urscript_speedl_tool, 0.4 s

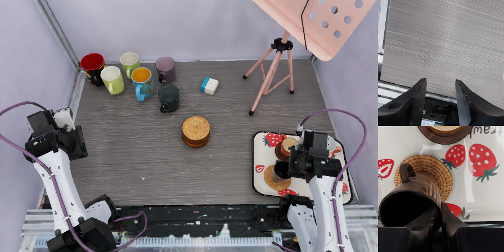R 337 862 317, 7 89 45, 99 0 -16, 6. L -383 775 349, -13 87 48, 96 0 28, 38. Camera 951, -2 86 50, 100 2 0

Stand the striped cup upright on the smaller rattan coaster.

speedl(in_tool([0.002, -0.001, 0.000, 0.00, 0.01, 0.00]), a=5) # right
rq_move(155) # right
speedl(in_tool([0.000, 0.000, 0.000, 0.00, 0.00, 0.00]), a=5) # left
rq_move(143) # left
